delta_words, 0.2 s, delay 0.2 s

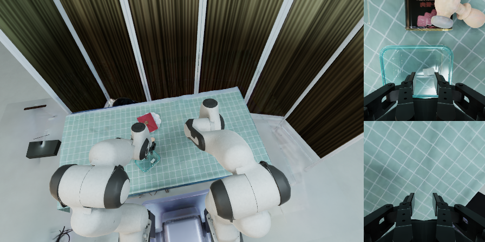R 121 1016 538, 0 100 -1, 72 -1 -70, 30. L -226 1118 466, -1 100 -3, 70 3 71, 31. Camera 1216, -1 84 54, 100 1 0

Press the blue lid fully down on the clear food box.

R right 0 tipaway 0 L left 14 down 12 near 17 tipaway 2 tipright 1 open 1
